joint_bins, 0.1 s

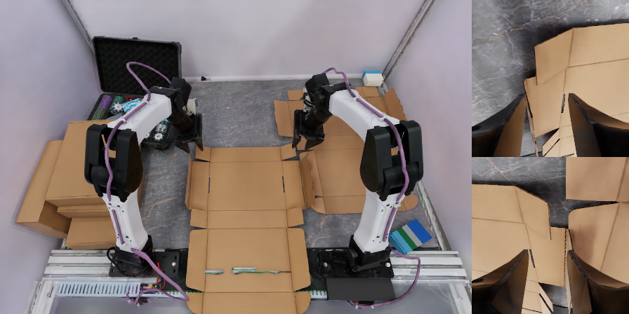R joints 12 115 91 -55 -10 17, 371 -178 81, 14 21 -97, -3 -97 -22, 41. L joints -14 115 90 -56 9 -16, 366 179 77, 12 -20 -97, 3 -98 20, 43. Camera -110 12 852, 49 3 -87, 1 -100 -3

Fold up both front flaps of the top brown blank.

128 128 129 127 128 128 127 128 128 128 127 128 128 129
